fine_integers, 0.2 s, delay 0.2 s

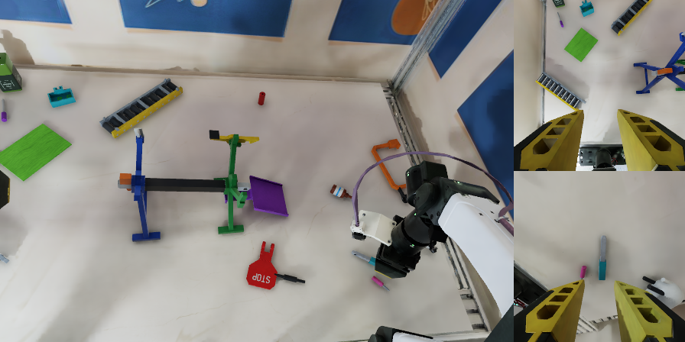R 192 -362 54, -3 -1 -100, 87 -50 -2, 37. L 253 316 241, 47 0 -88, 0 -100 0, 42. Camera -1 -2 699, 53 -14 -84, -8 -99 12
19198,-36245,5425,-27126,-15674,448,3747,25344,31588,24075,30478,37,7617,4152

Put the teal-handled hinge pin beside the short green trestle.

19357,-36621,5634,-27362,-15776,479,3764,25357,31588,24080,30478,35,7619,4166
